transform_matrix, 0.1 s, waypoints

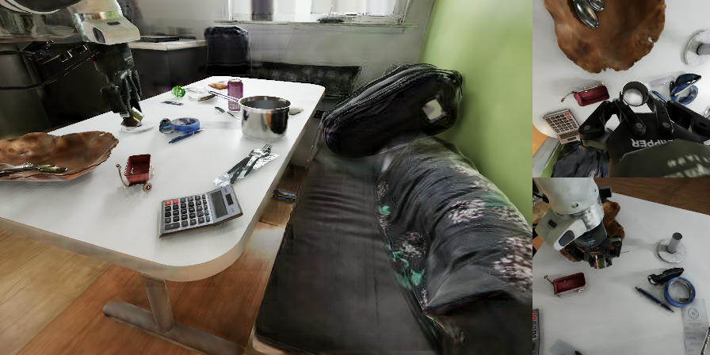R 523 128 114, 11 3 -99, 71 70 10, 52. Camera 265 -509 318, 66 55 -51, 65 -76 3
matrix: -0.700 0.705 0.115 0.523 0.712 0.701 0.032 0.128 -0.058 0.104 -0.993 0.114; gripper: 0.052

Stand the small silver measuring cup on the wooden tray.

matrix: -0.812 0.583 0.010 0.493 0.581 0.807 0.105 0.146 0.053 0.091 -0.994 0.121; gripper: 0.011
